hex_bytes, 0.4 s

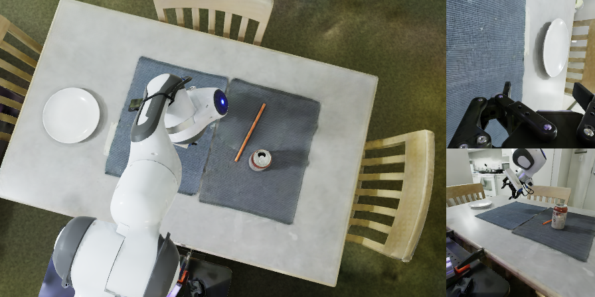R -249 1131 279, -74 67 7, -66 -74 15, 88. Camera 1253, 1 99 15, 100 -1 0

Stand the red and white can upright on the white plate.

86169A63E91078A8B800B
